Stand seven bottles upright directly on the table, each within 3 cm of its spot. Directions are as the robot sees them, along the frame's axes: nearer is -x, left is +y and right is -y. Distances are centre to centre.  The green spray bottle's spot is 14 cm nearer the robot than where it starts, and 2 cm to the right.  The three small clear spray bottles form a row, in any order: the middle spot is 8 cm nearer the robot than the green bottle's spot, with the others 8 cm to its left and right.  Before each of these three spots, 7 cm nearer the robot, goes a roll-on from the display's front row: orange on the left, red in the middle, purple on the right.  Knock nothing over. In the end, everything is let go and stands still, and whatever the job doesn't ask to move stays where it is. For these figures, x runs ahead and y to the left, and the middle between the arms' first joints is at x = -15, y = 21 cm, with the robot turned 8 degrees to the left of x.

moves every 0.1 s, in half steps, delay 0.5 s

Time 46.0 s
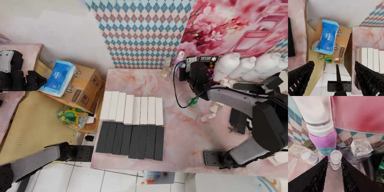C569 R552656355484551584599503517031 L387600305502586551600499497094

R503500503
R504500501
hold
hold
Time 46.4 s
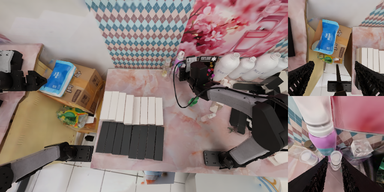C569 R552655355484550585599503517031 L387600305502586551600499497094

hold
hold
R500502500498500499478
R500502500498500499478
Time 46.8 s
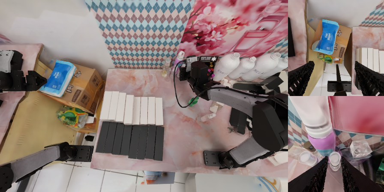C569 R553655355484550585598504517031 L387600305502586551600499497094

R500502500498500499489
R502502501498500499493
R500502500498500499493
R500502500498500499493
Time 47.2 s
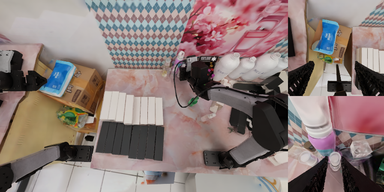C569 R553655355483550585598504517021 L387600305502586551600499497094

R500502500
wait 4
R501504498
R501504498
hold
hold
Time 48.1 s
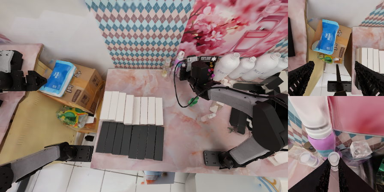C569 R553655356483550585598504517017 L387600305502586551600499497094

hold
R501452498
R501404498
R501408498
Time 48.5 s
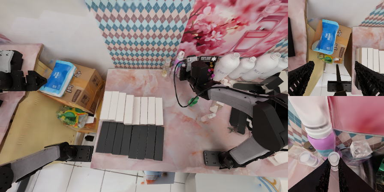C569 R553655355483551584598504517017 L387600305502586551600499497094

R502418494506500502490
R504446491506500502490
R504468491
R504468493
R503464495508500502490
